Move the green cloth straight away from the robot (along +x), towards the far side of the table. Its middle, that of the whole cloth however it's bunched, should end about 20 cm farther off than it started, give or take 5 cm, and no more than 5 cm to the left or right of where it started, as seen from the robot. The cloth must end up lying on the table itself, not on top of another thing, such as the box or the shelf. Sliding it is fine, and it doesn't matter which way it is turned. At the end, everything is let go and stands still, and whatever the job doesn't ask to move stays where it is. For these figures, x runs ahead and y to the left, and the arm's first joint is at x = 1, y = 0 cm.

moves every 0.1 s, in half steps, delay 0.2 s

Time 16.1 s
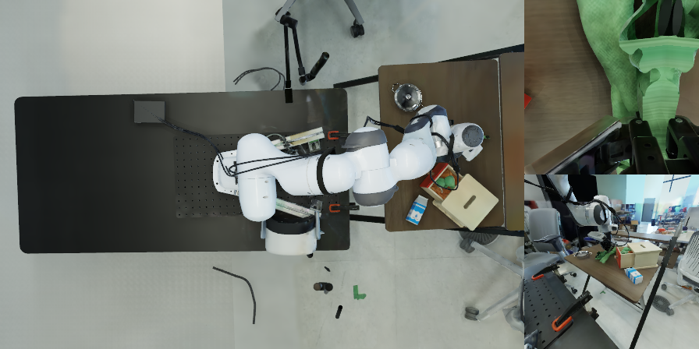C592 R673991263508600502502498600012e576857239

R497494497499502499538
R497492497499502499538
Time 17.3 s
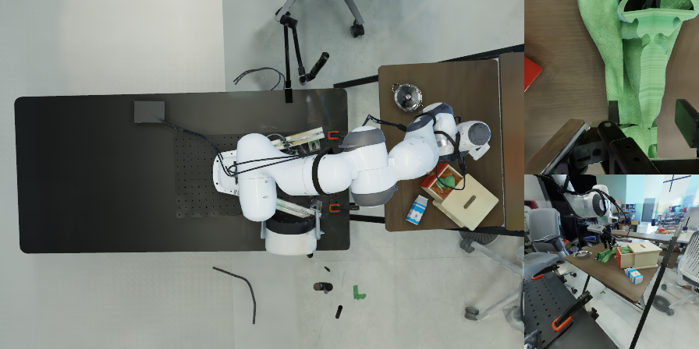C592 R676976263510600501502499600050e573848239

R416366519502502504537
R400370518502502504527
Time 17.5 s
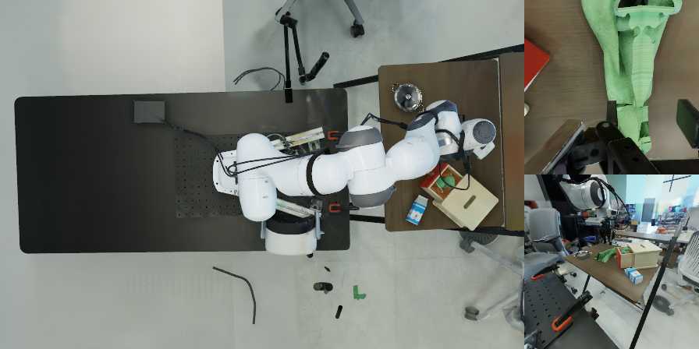C592 R674966264510599501502499600062e569841239

R397384515500502503517
R399396514500504503507
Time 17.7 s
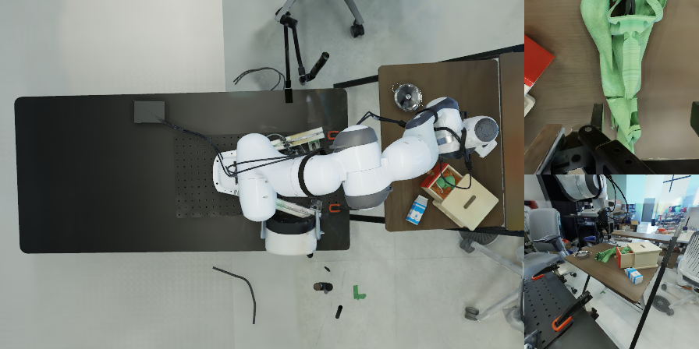C592 R671959266510600501501499600077e565835239

R416422510
R431444508
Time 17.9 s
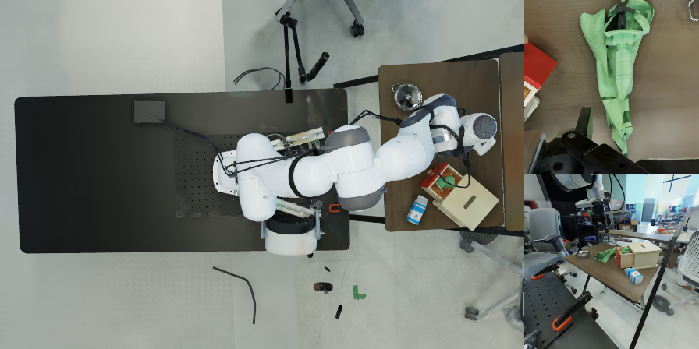C592 R664947267509600501501499600089e558826239

R452472503
R469490502
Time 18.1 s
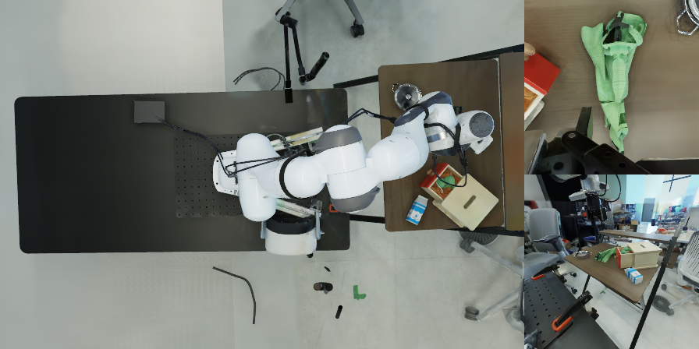C592 R660942268509600501501499600089e553821239

R480500501
R487504502
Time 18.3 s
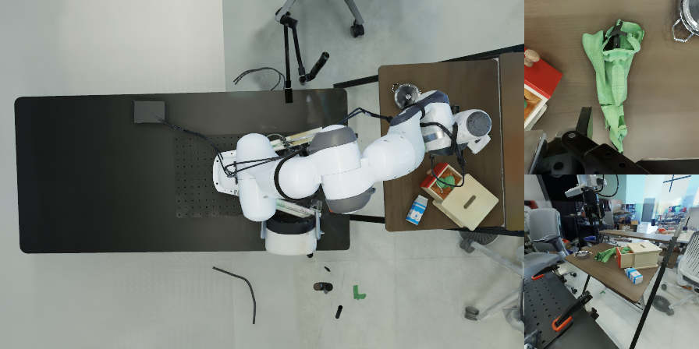C592 R658940268509600501501499600089e551819239

R492502503
R494500503
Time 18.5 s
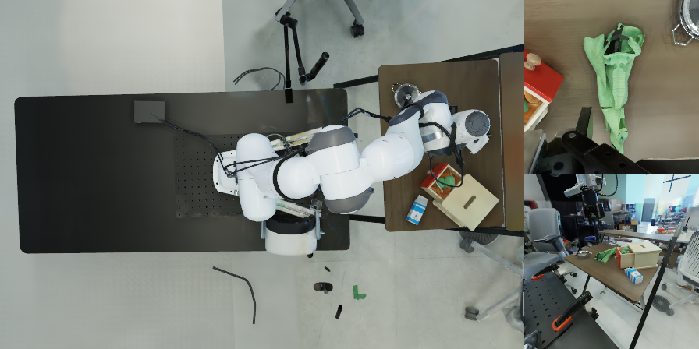C592 R656940268509600501501499600089e550819239

R494498503
R497498503
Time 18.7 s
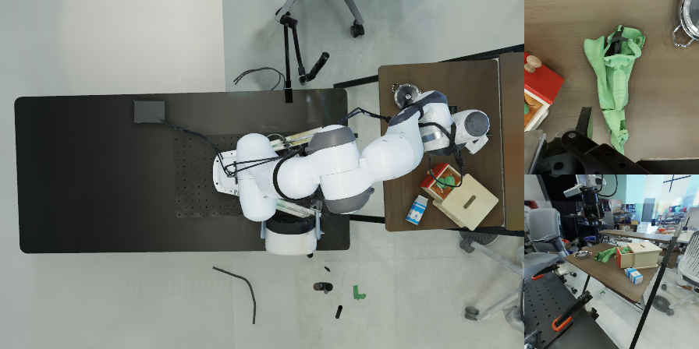C592 R656941268508600501502499600089e550819239

hold
hold
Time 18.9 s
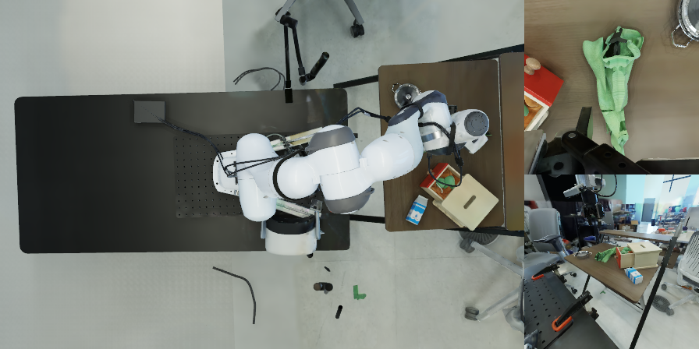C592 R656941268508600501503499600089e550819239

hold
hold
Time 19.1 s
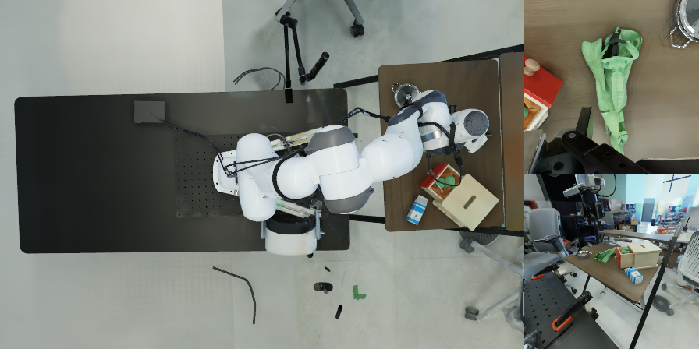C592 R656940269508600501503499600089e550818238

hold
hold
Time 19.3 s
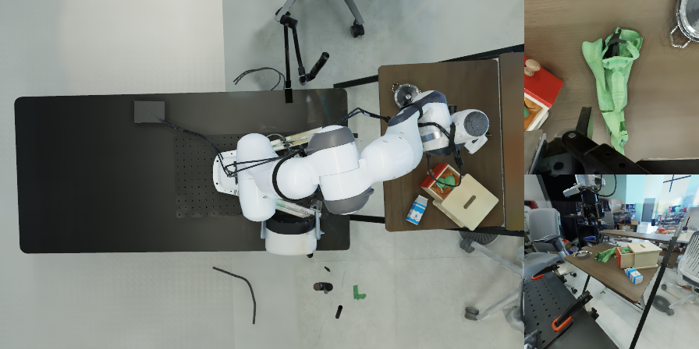C592 R656940268508600501503499600089e550818238

hold
hold
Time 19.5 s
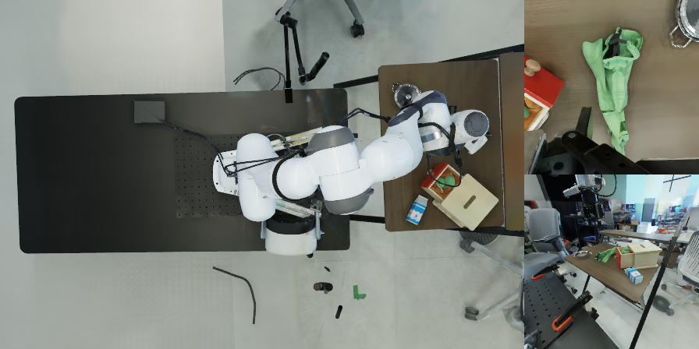C592 R656940268508600501503498600089e550818238

hold
hold
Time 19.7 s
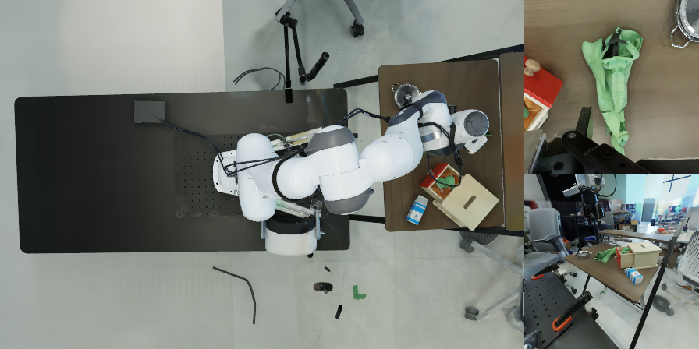C592 R655940268508600501503498600089e550818238

hold
hold
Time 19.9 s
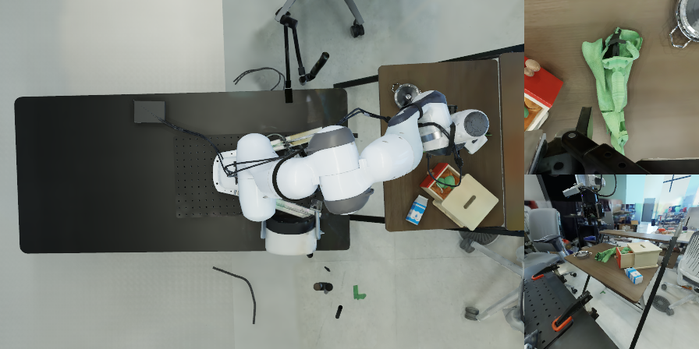C592 R655940268508600501503498600089e550818238

hold
hold
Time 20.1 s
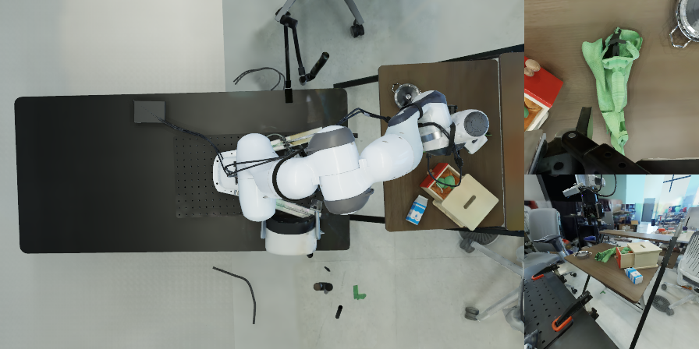C592 R655940268508600501503498600089e550818238

hold
hold
